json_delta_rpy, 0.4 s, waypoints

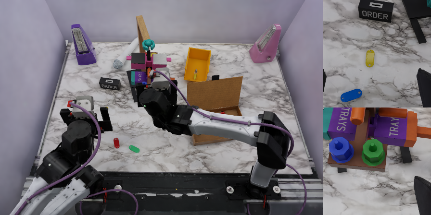R 312 76 215, 95 14 -28, 14 -99 -4, 84. L 205 282 240, 98 6 -21, 6 -100 1, 83. Camera -175 60 936, 50 -1 -87, 0 -100 1

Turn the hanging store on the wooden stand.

{"right": {"position": {"x": 7.4, "y": 11.9, "z": -7.6}, "rotation": {"roll": -3.4, "pitch": 1.5, "yaw": -5.4}, "grip": 1.00}, "left": {"position": {"x": -1.7, "y": -4.5, "z": -4.3}, "rotation": {"roll": 1.3, "pitch": 2.3, "yaw": -1.8}, "grip": 1.00}}
